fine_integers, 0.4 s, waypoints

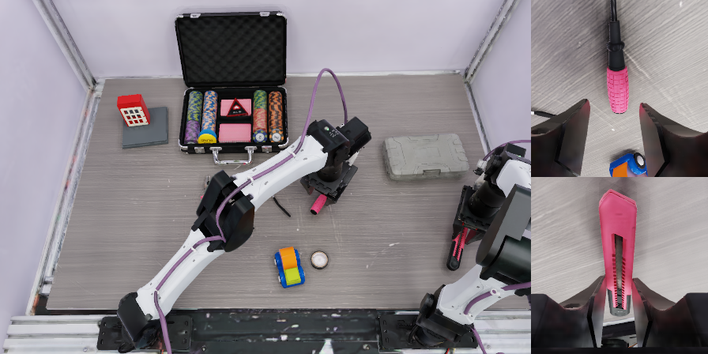R 209 -418 41, 1 0 -100, -42 -91 0, 24. L 317 -95 51, 18 -10 -98, -57 -82 -2, 48. Camera -156 19 971, 49 2 -87, 0 -100 -2
20898,-41798,4093,30671,-6714,163,2352,31673,-9482,5079,29378,-9306,3235,4843

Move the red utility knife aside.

20433,-41560,1808,30783,-6739,-296,1112,32152,-10168,1840,29190,-8935,3668,4760
